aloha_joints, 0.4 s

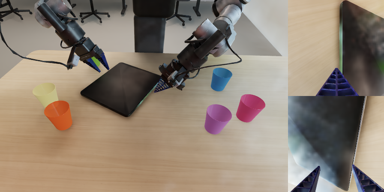R joints -23 -58 26 -93 -89 70 -52, 322 -220 60, 6 50 -86, -38 -79 -49, 61. L joints -45 31 -38 -68 81 57 90, 431 21 37, 14 -65 -75, -36 -74 57, 0. Camera 979 -6 497, -74 -3 -67, -5 100 1
[-0.782, 0.546, -0.668, -1.179, 1.407, 1.002, 1.573, 0.00, -0.404, -1.019, 0.448, -1.625, -1.553, 1.223, -0.907, 0.59]

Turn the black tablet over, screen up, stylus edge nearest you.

[-0.789, 0.525, -0.671, -1.150, 1.408, 1.000, 1.604, 0.00, -0.388, -1.014, 0.449, -1.622, -1.547, 1.208, -0.912, 0.58]
